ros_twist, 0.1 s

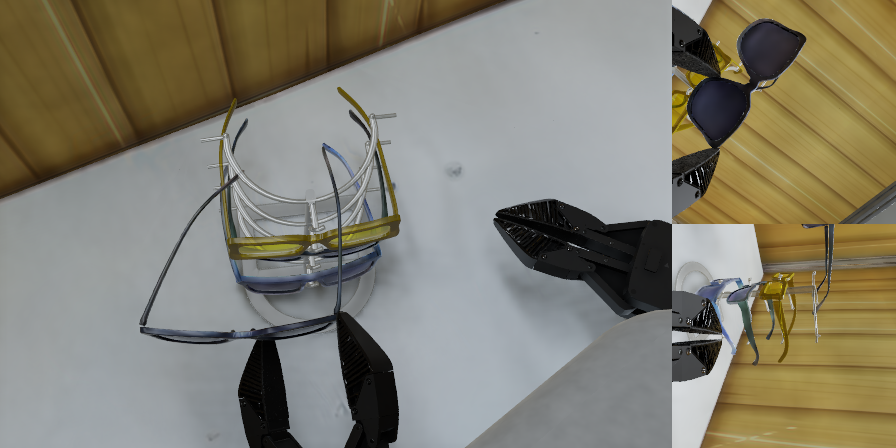R 361 -213 126, 72 69 -5, 69 -72 1, 4. L 316 5 234, 96 -23 18, -29 -74 61, 70. Camera 150 49 891, 33 -14 -93, -39 -92 0

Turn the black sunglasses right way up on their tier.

right_twist: {linear: {x: 0.000, y: 0.000, z: 0.000}, angular: {x: 0.00, y: 0.00, z: 0.00}}
right_gripper: {position: 0.004}
left_twist: {linear: {x: -0.023, y: -0.096, z: -0.005}, angular: {x: 0.03, y: 0.05, z: -0.08}}
left_gripper: {position: 0.059}
